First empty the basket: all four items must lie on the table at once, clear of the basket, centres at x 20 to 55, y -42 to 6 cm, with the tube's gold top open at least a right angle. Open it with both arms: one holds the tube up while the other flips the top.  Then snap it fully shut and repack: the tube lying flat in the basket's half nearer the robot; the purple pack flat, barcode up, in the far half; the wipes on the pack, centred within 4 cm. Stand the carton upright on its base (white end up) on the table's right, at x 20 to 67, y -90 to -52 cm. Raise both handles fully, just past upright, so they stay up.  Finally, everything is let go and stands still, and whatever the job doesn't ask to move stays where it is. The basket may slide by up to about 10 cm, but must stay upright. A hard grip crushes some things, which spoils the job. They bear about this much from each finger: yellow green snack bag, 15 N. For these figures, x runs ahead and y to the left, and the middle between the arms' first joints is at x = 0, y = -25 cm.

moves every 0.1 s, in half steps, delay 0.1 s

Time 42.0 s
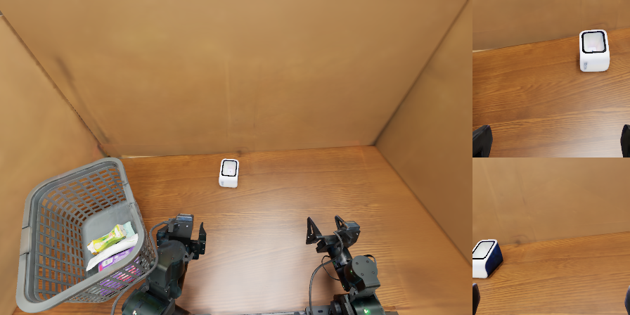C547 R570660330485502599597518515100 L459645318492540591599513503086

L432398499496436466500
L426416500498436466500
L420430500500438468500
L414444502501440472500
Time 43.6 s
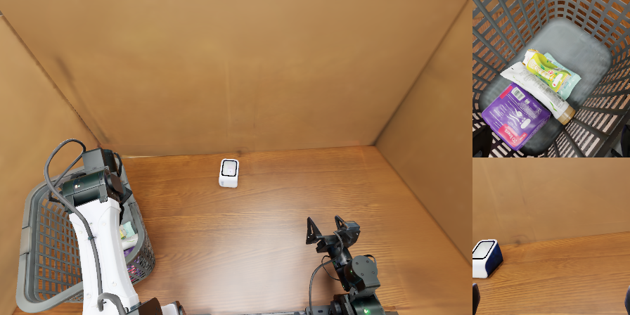C547 R570660330485502599597518515100 L401631320443581515528502596086

L436478505514462503500
L456476498512470507500
L466474494508478506500
L478478495506484506500
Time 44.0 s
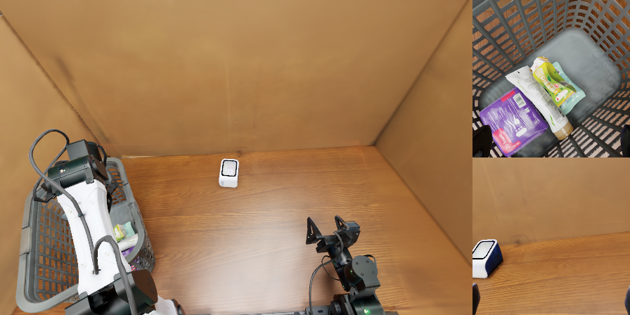C547 R570660330485502599597518515100 L392630321443582507511499599086

L482480495506490506500
L488480495504492506500
L488480493504494506500
L490482496504494506500
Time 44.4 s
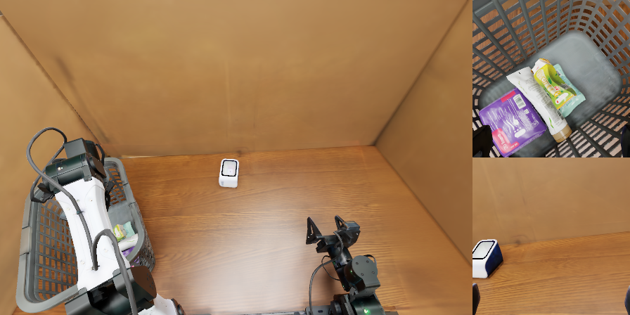C547 R570660330485502599597518515100 L391630321443582505507499600086

L490482496504494506500
L490484496502496506500
L494490496
L496496498
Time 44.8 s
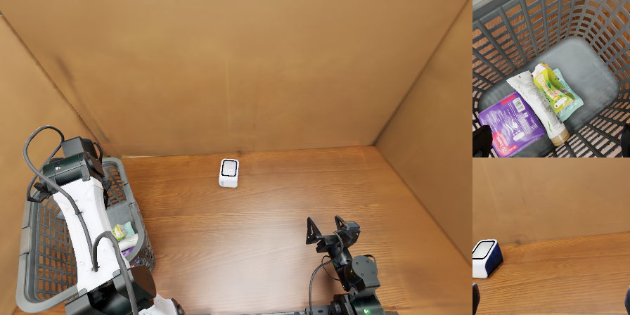C547 R570660330485502599597518515100 L390628321441581505505497600086

hold
hold
hold
hold
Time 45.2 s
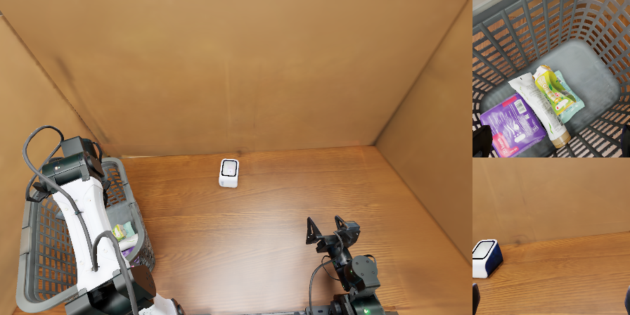C547 R570660330485502599597518515100 L389628321440580505505498600086

L498514502500496496480
L494526502502490494480
L486560505503478488491
L482592509503466482500
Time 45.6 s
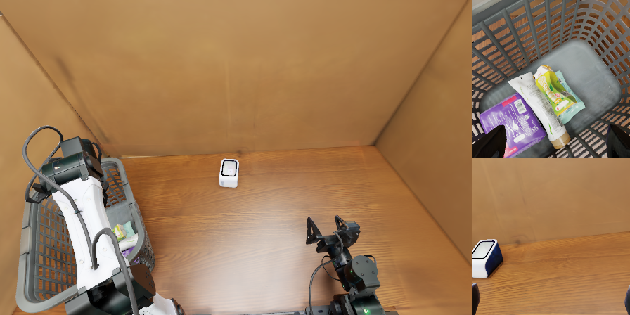C547 R570660330485502599597518515100 L388629321441581503502497600066

L475626513503458476500
L475640515503452472500
L477642513505448472500
L479640515509448472500
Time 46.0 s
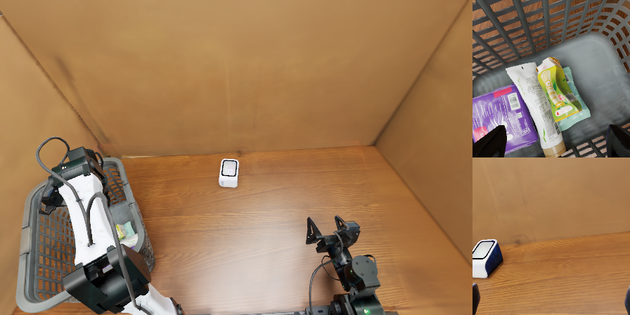C547 R570660330485502599597518515100 L383646322449586491480499598066

L483632513509450474500
L488624509509452474500
L494606510507458476500
L500592508507464480500
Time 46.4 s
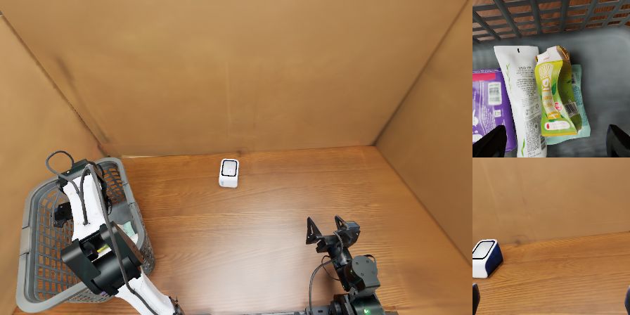C547 R570660330485502599597518515100 L377665324462591481456500590066

L504566508507474484500
L506544508507482488500
L508528506506490492500
L508520506506494494500
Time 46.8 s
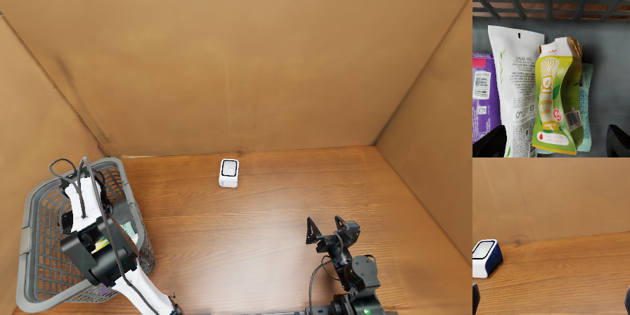C547 R570660330485502599597518515100 L376674324471593478444502583066

L508514506504496494500
L510514502502498494500
L508514502502500494500
L508514502502500494500
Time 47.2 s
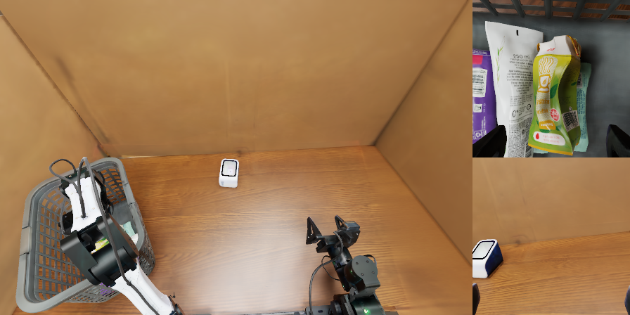C547 R570660330485502599597518515100 L376674325471593479443501582066

L508514500
L508512498
L506510498
L502504500
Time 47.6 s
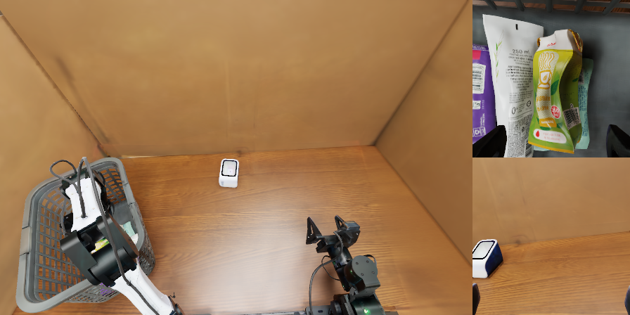C547 R570660330485502599597518515100 L377676325473594480443501582066

hold
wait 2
L498510498
L494520496500502498500
L488542491502502494500
